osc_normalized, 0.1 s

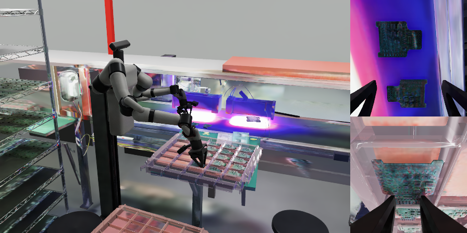R 561 -233 67, 31 -4 -95, 9 100 -1, 29. L 262 441 51, 26 -4 -96, -15 -99 0, 81. Camera 909 -1596 833, -32 88 -34, 94 34 0

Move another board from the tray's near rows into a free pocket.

[0.000, 0.000, 0.002, 0.000, 0.000, 0.000, 0.56, 0.000, 0.000, 0.000, 0.000, 0.000, 0.000, -0.80]
